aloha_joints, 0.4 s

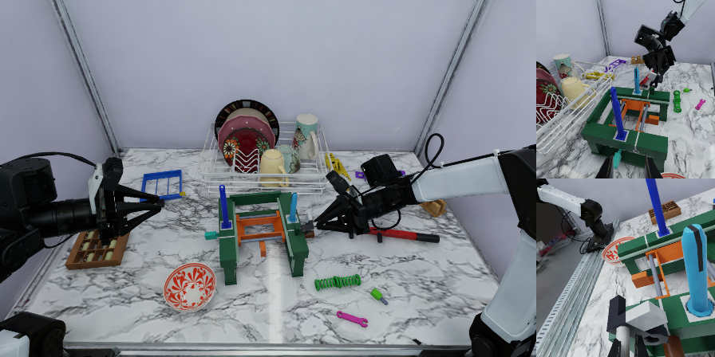R joints 22 102 55 -14 -74 -36, 254 -120 148, -24 94 -24, 91 13 -40, 9. L joints -13 38 29 -8 50 17, 202 221 259, 43 -88 -19, -90 -42 -7, 24. Camera -186 11 652, 77 -1 -64, 0 -100 2
[-0.226, 0.672, 0.500, -0.140, 0.881, 0.299, 0.26, 0.387, 1.776, 0.952, -0.245, -1.293, -0.620, 0.09]

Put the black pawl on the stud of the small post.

[-0.226, 0.672, 0.500, -0.140, 0.881, 0.299, 0.26, 0.397, 1.776, 0.944, -0.201, -1.278, -0.580, 0.00]
